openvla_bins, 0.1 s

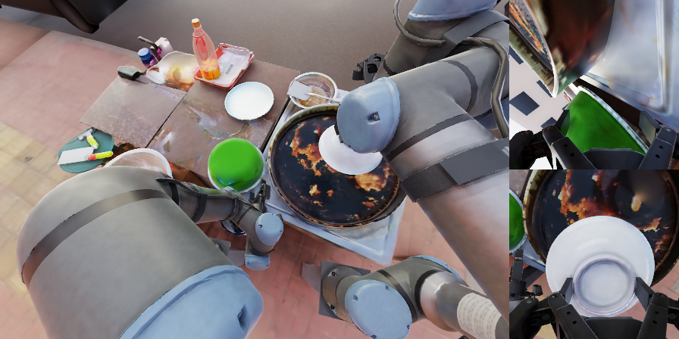R 279 -86 500, 10 41 91, 99 -9 -7, 79. L 13 72 782, 2 -68 73, -50 63 59, 88. Camera 759, -10 -41 -91

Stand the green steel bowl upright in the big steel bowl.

128 128 128 128 128 128 112 128 124 131 128 128 128 255
